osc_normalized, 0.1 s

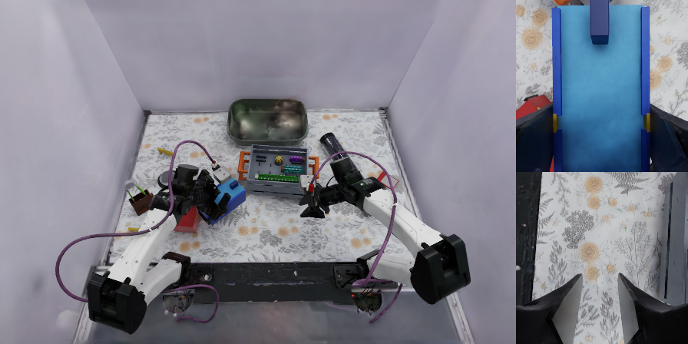R 188 -96 143, -1 84 -54, 100 0 -1, 40. L 223 184 136, 47 -54 -70, -75 -66 1, 82. Camera -196 38 975, 54 1 -84, 0 -100 -1

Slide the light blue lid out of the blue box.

[0.000, 0.000, 0.000, 0.000, 0.000, 0.000, 0.15, -0.036, -0.061, -0.011, -0.003, -0.001, -0.096, -0.27]
